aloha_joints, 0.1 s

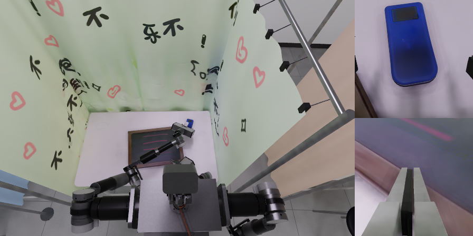R joints 83 -95 -116 -101 14 45 -26, 352 25 31, 60 55 -58, 68 -74 0, 0. L joints -115 -109 150 -71 11 66 -39, 607 -91 70, 58 -30 -76, -46 -89 0, 81. Camera -104 23 1408, 51 -3 -86, -3 -100 2
[-2.013, -1.895, 2.621, -1.234, 0.195, 1.153, -0.687, 0.99, 1.446, -1.651, -2.022, -1.762, 0.238, 0.792, -0.453, 0.00]

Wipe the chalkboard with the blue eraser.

[-2.021, -1.902, 2.616, -1.179, 0.211, 1.095, -0.700, 1.00, 1.446, -1.651, -2.022, -1.762, 0.238, 0.792, -0.453, 0.00]
